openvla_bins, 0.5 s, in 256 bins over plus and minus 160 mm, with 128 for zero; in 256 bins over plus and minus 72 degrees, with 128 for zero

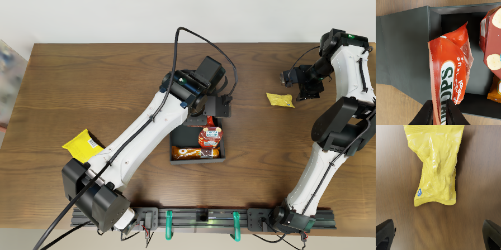R 415 -133 779, -7 32 94, -3 -95 32, 77. L 28 -42 641, 13 8 99, 1 100 -8, 10. Camera 792, -2 -33 -94

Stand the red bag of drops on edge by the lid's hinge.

128 128 128 128 128 128 212 137 124 156 116 122 131 0
